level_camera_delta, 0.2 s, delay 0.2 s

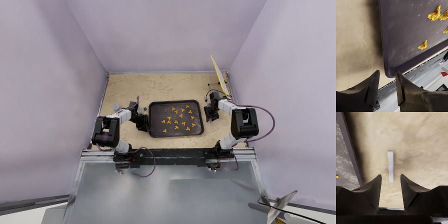R 319 935 411, -2 99 12, 99 0 15, 36. L -146 930 331, 53 85 0, 84 -53 7, 30. Camera 962, 0 89 45, 100 0 0

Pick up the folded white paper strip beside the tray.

R501516499498499499500 L504509505503500501499
